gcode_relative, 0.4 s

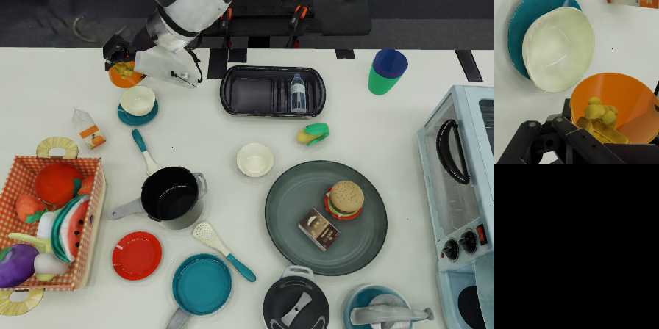R 392 -335 89, -3 -71 -71, 20 -70 69, 76. Camera 972 -54 749, -45 0 -89, 1 100 0

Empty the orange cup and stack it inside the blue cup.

G91 G1 X0.3 Y-0.3 Z-0.3 A0.0 B0.0 C0.0 S35.8
